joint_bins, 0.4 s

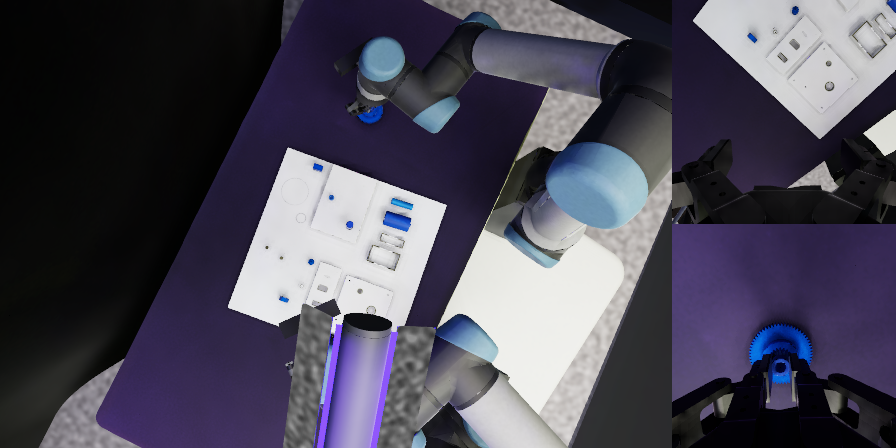R joints -195 -80 128 -140 -90 16, 457 -234 56, 1 0 -100, -51 -86 -1, 14. L joints -203 -116 117 -88 -89 18, 326 258 306, -3 2 -100, -66 -75 0, 85. Camera 373 134 1343, 3 -7 -100, -91 -42 0

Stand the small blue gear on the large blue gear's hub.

128 128 128 128 128 128 85 128 128 128 128 128 128 255
